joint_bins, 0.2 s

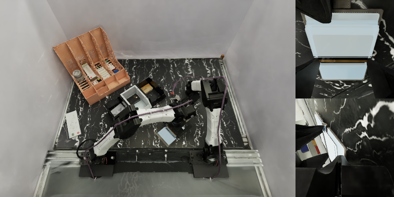R joints 7 132 78 -75 -50 -48, 227 -162 13, -49 70 -51, 32 -40 -86, 0. L joints -70 131 107 -55 -4 -19, 156 -123 24, 12 -15 -98, -76 -65 0, 85. Camera -182 10 962, 51 1 -86, 0 -100 -2

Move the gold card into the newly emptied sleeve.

128 128 128 128 128 128 0 128 128 128 128 128 128 255
